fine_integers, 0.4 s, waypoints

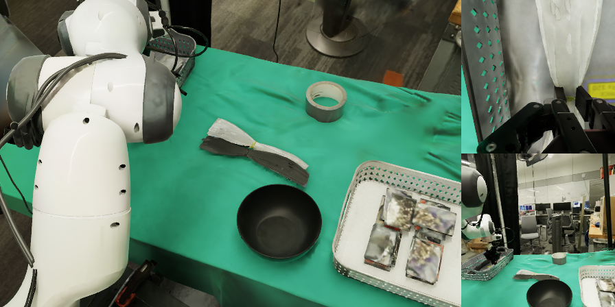R 568 436 12, 1 -8 -100, -18 98 -8, 13. Camera 10 -227 961, 45 32 -83, 58 -82 0
56798,43608,1173,2887,-31257,1225,1347

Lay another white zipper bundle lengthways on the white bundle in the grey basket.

56866,43685,1355,3296,-31270,1017,3646
